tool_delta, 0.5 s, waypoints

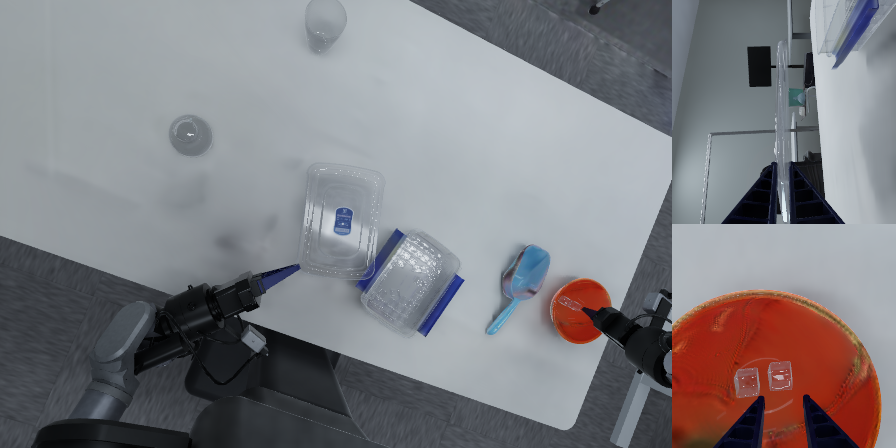R 734 787 -232, 16 96 22, 80 0 -60, 27. L 43 716 -102, 94 0 34, 0 100 0, 10. Camera 852, 16 99 -3, 99 -16 0

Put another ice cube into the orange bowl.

R467408447510497454499 L500500500500500500490
